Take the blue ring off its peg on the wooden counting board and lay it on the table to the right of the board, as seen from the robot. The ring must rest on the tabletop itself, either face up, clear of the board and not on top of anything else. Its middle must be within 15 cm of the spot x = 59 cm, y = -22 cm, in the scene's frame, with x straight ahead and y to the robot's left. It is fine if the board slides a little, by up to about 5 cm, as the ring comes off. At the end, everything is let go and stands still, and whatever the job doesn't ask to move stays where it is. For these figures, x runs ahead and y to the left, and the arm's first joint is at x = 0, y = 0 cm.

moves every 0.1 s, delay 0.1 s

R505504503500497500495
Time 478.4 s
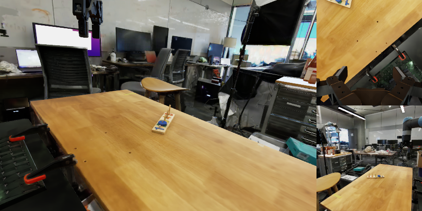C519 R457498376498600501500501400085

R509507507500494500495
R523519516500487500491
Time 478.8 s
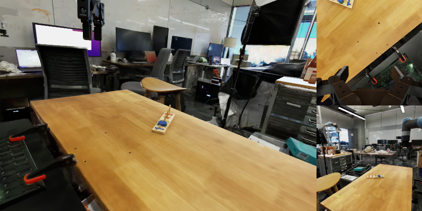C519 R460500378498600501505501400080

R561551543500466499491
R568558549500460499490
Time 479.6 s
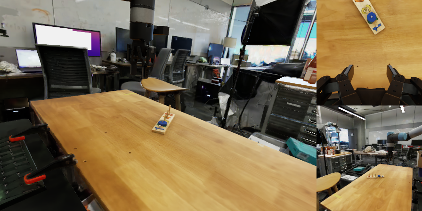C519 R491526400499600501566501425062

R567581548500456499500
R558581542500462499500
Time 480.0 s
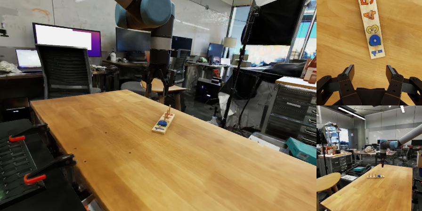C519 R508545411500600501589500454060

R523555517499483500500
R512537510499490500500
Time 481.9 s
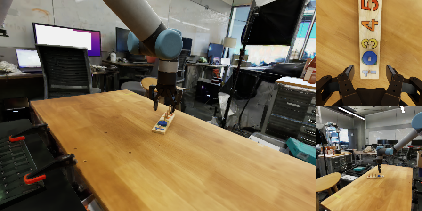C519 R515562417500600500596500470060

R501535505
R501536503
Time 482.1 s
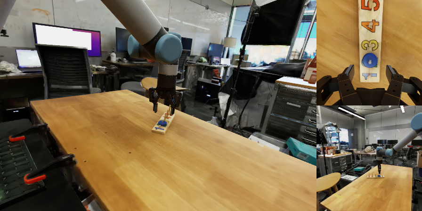C519 R515565418500600500596500471060

R500530502
R500525501
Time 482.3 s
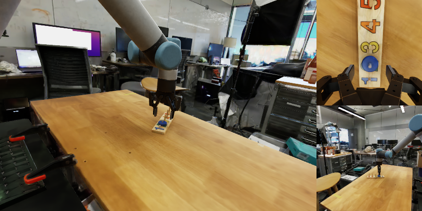C519 R515570418500600500596500471060

R500517501
R500510501
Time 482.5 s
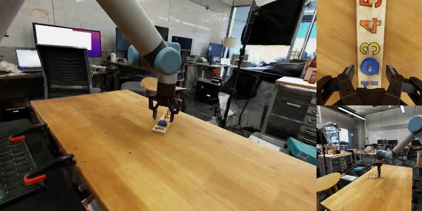C519 R515573418500600500596500471060

R500506501
R500503501
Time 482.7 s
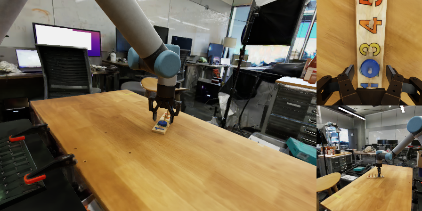C519 R515575418500600500596500471060

hold
hold
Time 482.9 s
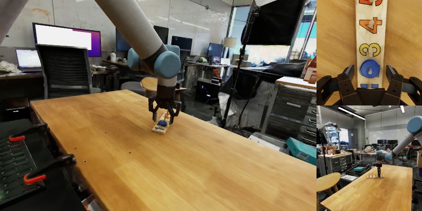C519 R515575418500600500596500471060

hold
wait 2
R500499500500499500460
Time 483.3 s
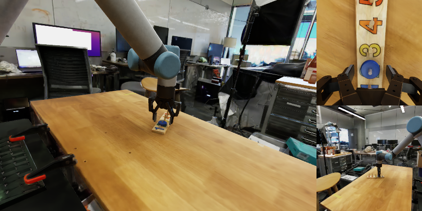C519 R515575419500600500596500471060

R500499500500499500460
R500499500500499500460
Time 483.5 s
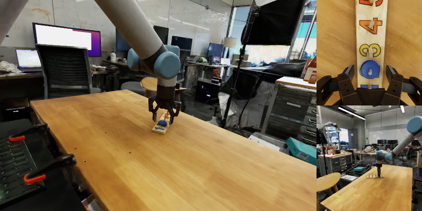C519 R515575419500600501596500471060

hold
R500499500500500500460
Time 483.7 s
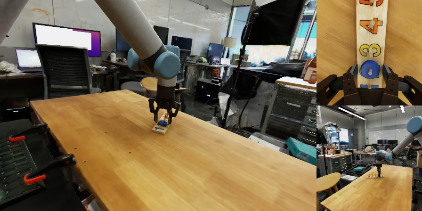C519 R515575419500600501596500472041

R500500500500500500465
R500500500500500500465
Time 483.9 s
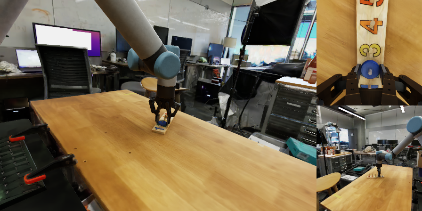C519 R515575419500600501596500472035

R500500500500500500465
hold
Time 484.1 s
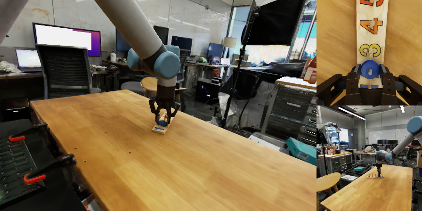C519 R515575419500600501596500472035

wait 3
R500494500
R500488500
R500478500
R501469500
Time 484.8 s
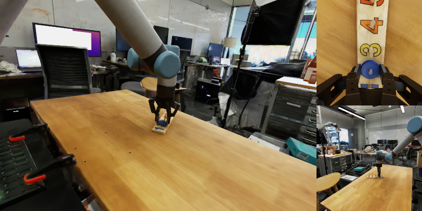C519 R515575418500600500596500472035

R501464500
R502462501
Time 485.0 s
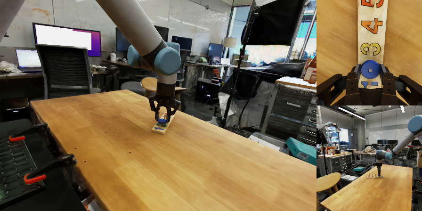C519 R515572418499600500596501472035

R502470501
R502478501
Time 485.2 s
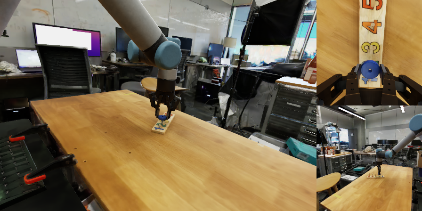C519 R515568418499600500596501472035

R502486501
R502491501
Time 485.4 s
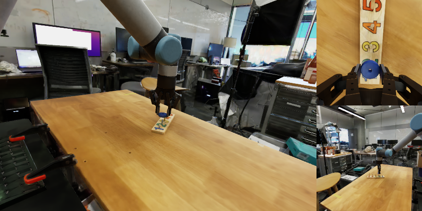C519 R515565418499600500596501472035

R502494501
R502497500
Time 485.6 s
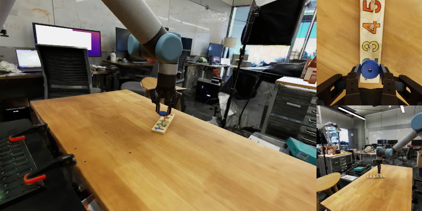C519 R515564418500600500596500472035

hold
hold
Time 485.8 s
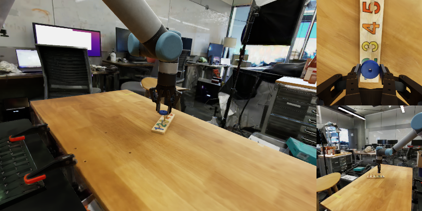C519 R515563419500600500596500472035

hold
R500502500
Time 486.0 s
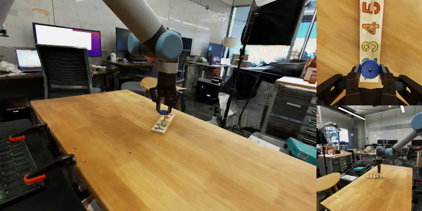C519 R515563419500600501596500472035

R500502500
R500502500
R500502499
R499502499
R499502499
R499502499
R499502500
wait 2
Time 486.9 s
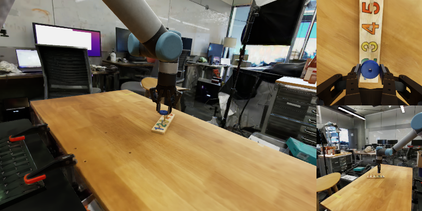C519 R515563419500600501596500472035

hold
hold
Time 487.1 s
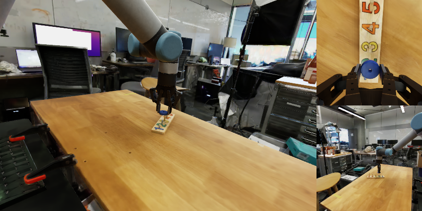C519 R515563419500600501596500472035

hold
R503499495
R506498490
R516496475
R525494462
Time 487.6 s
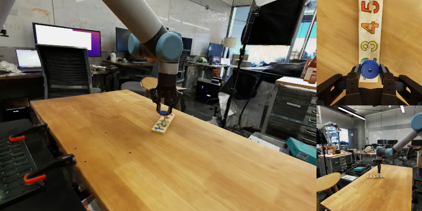C519 R516563418500600500596500472035

R537493444
R546493431
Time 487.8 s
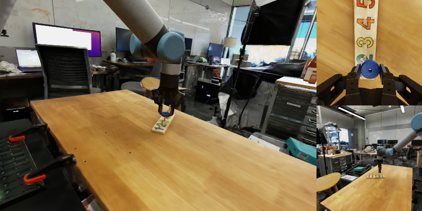C519 R518563414500600500596500472035

R551497422
R554502418
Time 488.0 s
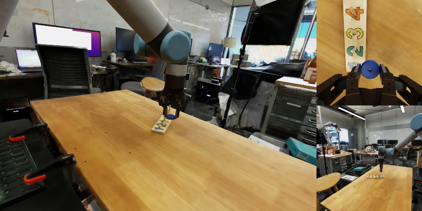C519 R524563406500600500596500472035

R550511423
R546519430
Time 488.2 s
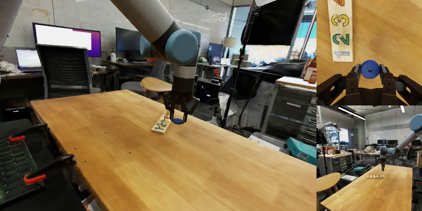C519 R530563396500600500596501472035

R536528446
R527535461
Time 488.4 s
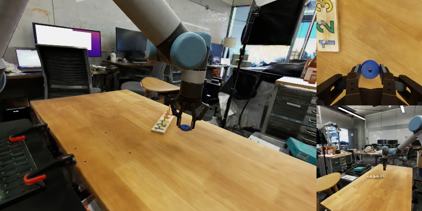C519 R535565388499600500596501472035

R518535475
R512532486
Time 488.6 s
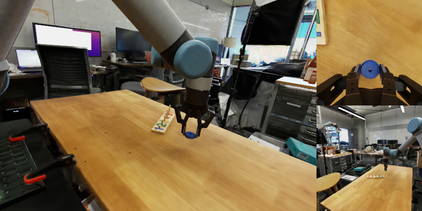C519 R539569382500600500596501472035

R507527492
R504521496
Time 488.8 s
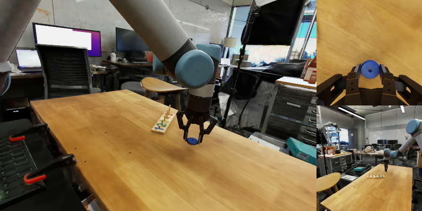C519 R540573380500600500596500472035

R502514498
R501509499
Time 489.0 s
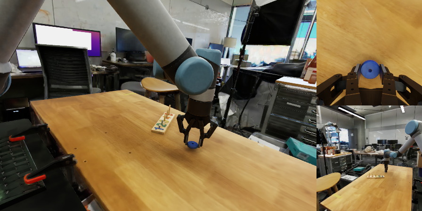C519 R541576380500600501596500472035

R501505499
R501502499
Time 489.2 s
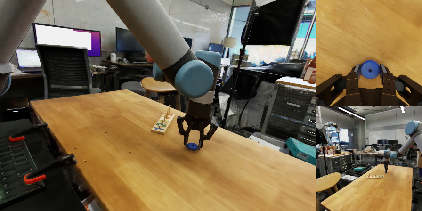C519 R541577380500600501596500472035

hold
hold
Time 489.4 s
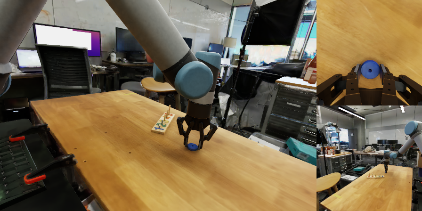C519 R541578380500600501596500472035

R500500499500500500525
R500500500500500500525
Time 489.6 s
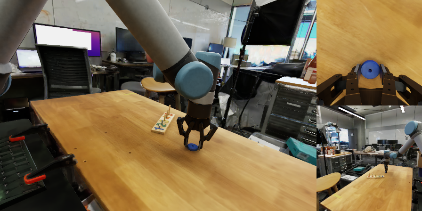C519 R541578380500600501596500472035

R500499500500500500525
R500499500500500500525
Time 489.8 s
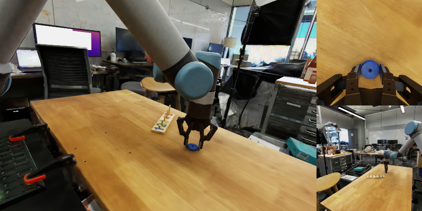C519 R541578379500600501596500472037

R500490500500500500521
R500482500500500500506
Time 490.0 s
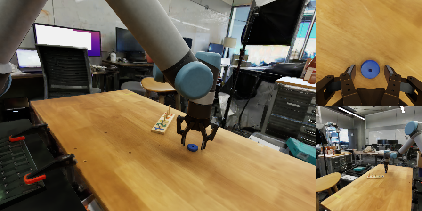C519 R541578379500600501596500472057

R500463500
R501446500
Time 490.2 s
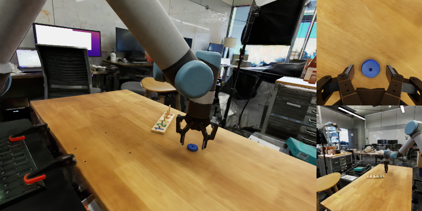C519 R541577379500600500596501472060

R501439501
R502438501
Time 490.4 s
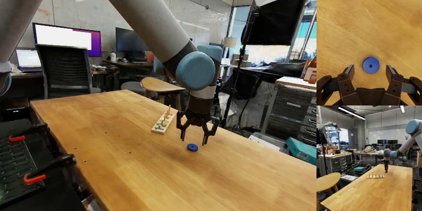C519 R540572379499600500596501472060

R502452501
R501466501
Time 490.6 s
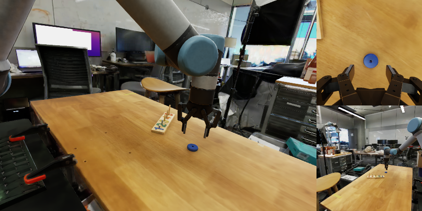C519 R541565379499600500596501472060

R501479501
R501487501
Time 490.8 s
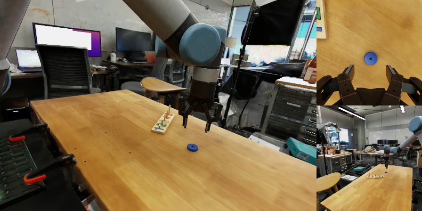C519 R541561379499600500596501472060

R501491501
R502493501
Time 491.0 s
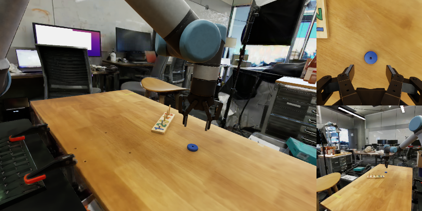C519 R540559379499600500596501472060

R502495501
R501497500
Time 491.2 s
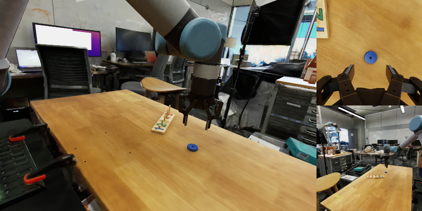C519 R541558379500600500596501472060

R501498500
hold
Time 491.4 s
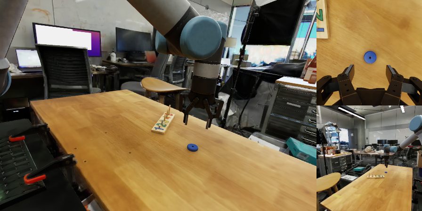C519 R541558379500600501596500472060

hold
hold
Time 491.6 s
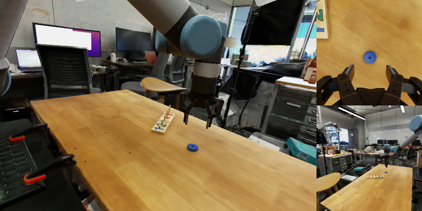C519 R541557379500600501596500472060

hold
hold
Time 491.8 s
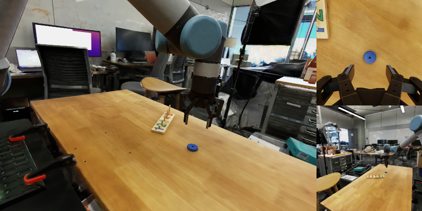C519 R541557379500600501596500472060

hold
hold
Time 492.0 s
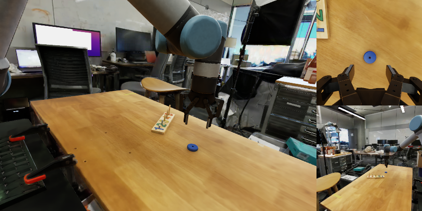C519 R541557379500600501596500472060

hold
hold
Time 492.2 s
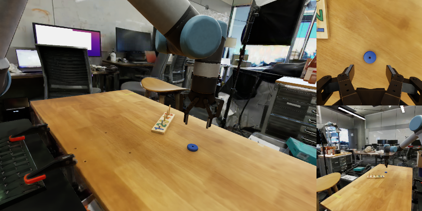C519 R541557379500600501596500472060

hold
hold
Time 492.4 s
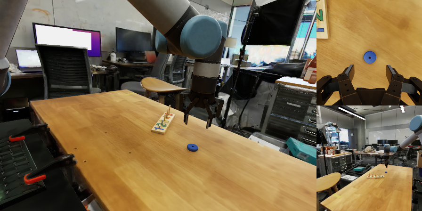C519 R541557379500600501596500472060

hold
hold
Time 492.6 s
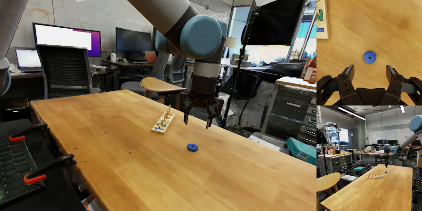C519 R541557379500600501596500472060

done
